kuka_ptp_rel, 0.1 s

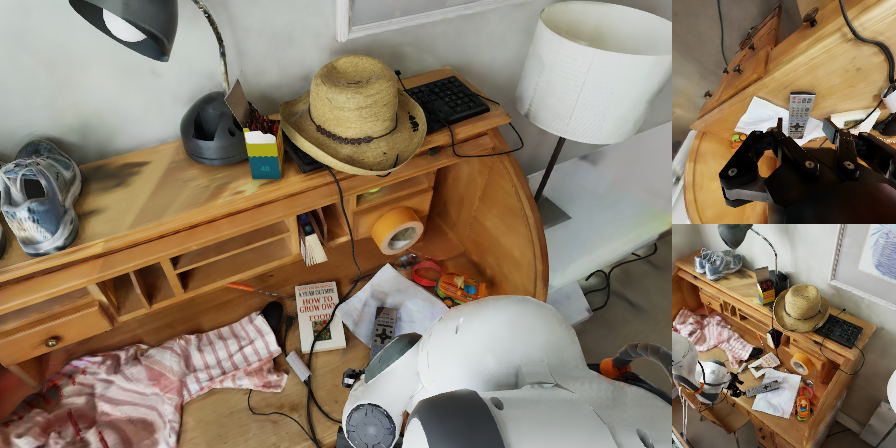R joints -41 14 24 -145 -136 161 143, 466 -120 82, 50 -31 -81, 50 86 -2, 66. Camera 117 89 993, 64 -21 -74, -32 -95 -1

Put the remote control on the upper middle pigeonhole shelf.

PTP_REL {A1 -0.02, A2 -0.06, A3 -0.01, A4 0.04, A5 0.36, A6 0.25, A7 -0.35}
GRIP(65.3)
